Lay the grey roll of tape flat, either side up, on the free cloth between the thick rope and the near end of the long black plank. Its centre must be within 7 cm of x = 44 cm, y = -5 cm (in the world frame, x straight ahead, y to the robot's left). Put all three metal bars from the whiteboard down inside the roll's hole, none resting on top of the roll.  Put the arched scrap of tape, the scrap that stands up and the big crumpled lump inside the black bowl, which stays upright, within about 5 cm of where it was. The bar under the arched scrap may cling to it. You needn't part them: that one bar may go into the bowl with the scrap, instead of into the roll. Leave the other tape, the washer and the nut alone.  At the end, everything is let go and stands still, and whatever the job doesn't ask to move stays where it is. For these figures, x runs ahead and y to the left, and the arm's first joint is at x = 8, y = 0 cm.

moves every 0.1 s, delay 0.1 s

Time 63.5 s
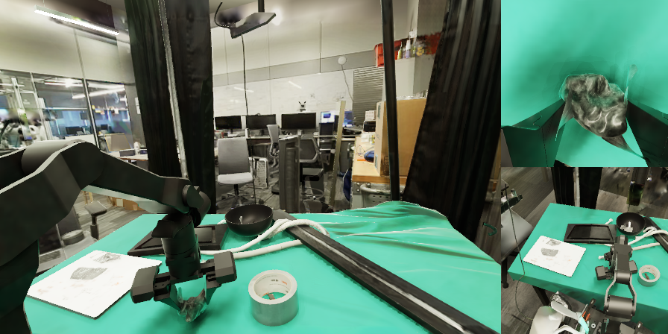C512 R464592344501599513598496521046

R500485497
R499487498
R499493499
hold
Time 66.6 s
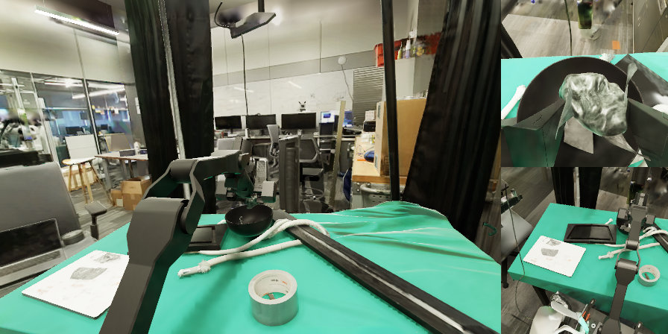C512 R496570427519568570597500474046

R500555510492500502490
R500534504495500501490
R500507501
R500496501
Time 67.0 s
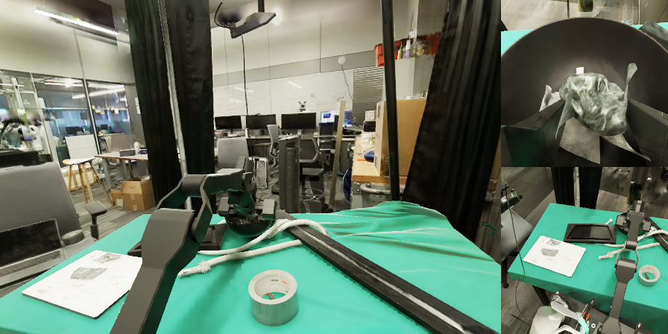C512 R496586429517574565597500475046

hold
hold
R500500500500500500514
R500499500500500500514
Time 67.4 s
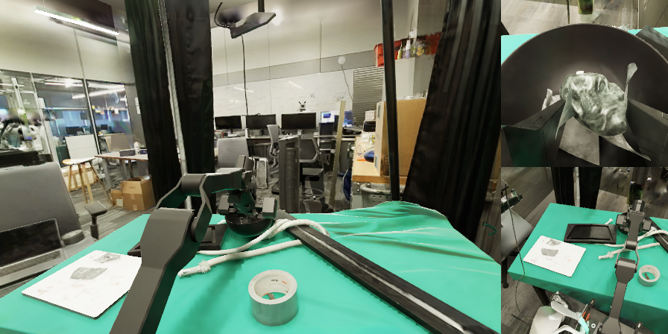C512 R496585429517574565597500475048

R499499499500500500510
R500498499
R500493498
R500488496
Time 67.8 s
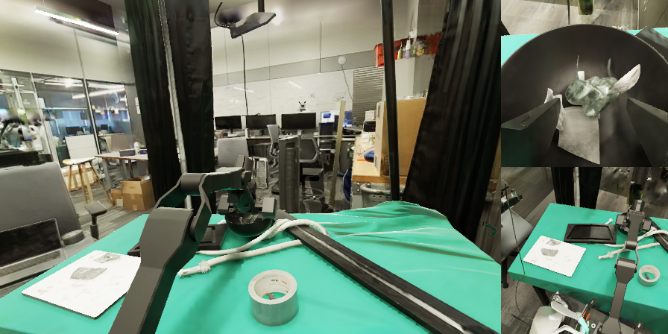C512 R496585429517574565597500475059

R498485495501500500500
R499485495
R499487495
R499486496501500500500
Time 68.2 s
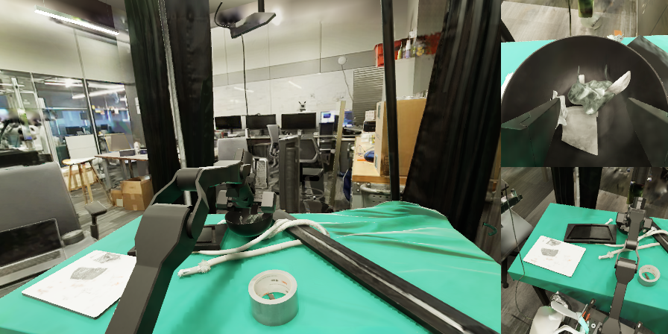C512 R495579427518573566597500475059

R500487496
R500487496502500500516
R500486496502500500516
R500485497502500499507
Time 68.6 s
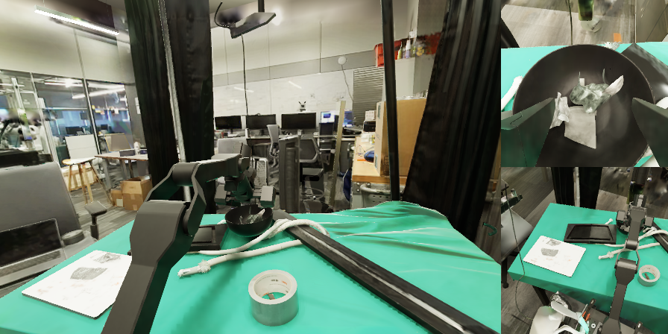C512 R495573426518572568597500475073

R500486497
R500490498
R500496499
hold
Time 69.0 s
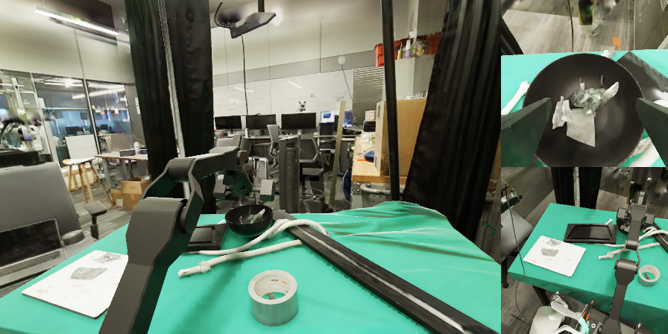C512 R495568425518570569597500475076

hold
hold
hold
hold
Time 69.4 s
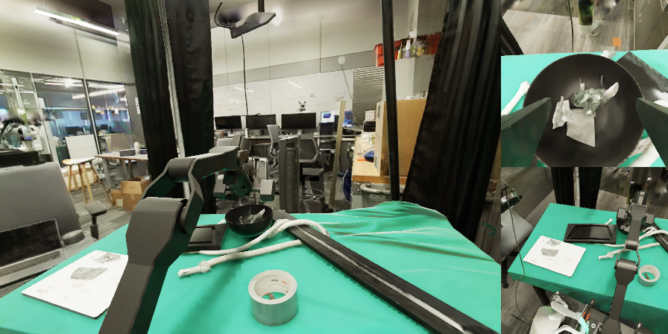C512 R495568425518570569597500475076

hold
hold
hold
hold
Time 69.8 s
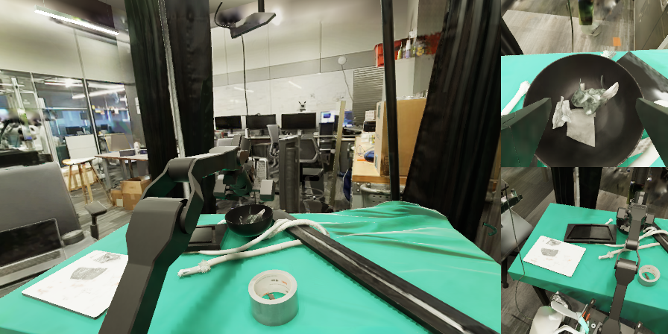C512 R495568425518570569597500475076

hold
hold
hold
hold
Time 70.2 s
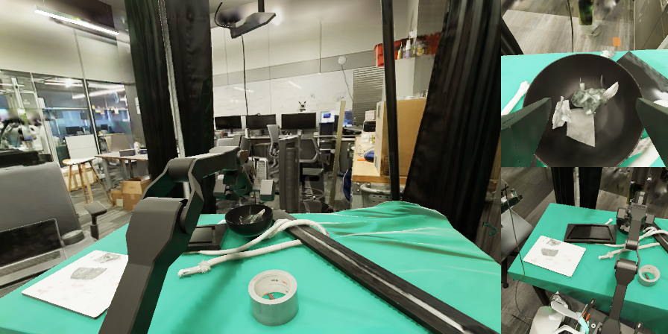C512 R495568425518570569597500475076

done
